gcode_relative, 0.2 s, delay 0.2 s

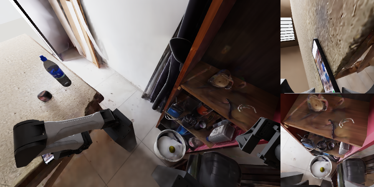R 215 -218 363, 65 17 -74, 25 -97 -1, 74. L -341 417 22, -48 76 -44, 22 -38 -90, 55. Camera -42 17 729, 40 35 -85, 66 -75 0

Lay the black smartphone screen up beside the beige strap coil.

T2 G91 G1 X0.0 Y0.2 Z0.7 A0.0 B0.0 C-0.1 S54.9
